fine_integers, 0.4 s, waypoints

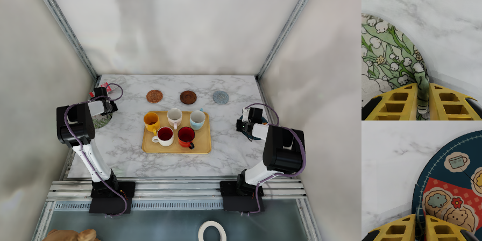R 350 -370 15, 57 -6 -82, -11 -99 0, 9. L 462 422 14, 50 24 -83, 42 -91 -1, 9. Camera -109 -6 852, 50 -1 -86, -1 -100 1
34975,-37033,1458,29613,-1575,9257,881,46240,42197,1448,-28191,-6143,-8553,889

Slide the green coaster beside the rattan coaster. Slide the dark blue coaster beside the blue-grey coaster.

45788,-37372,2713,30198,-60,8356,18,49259,31086,2233,-29692,-2517,-8154,53
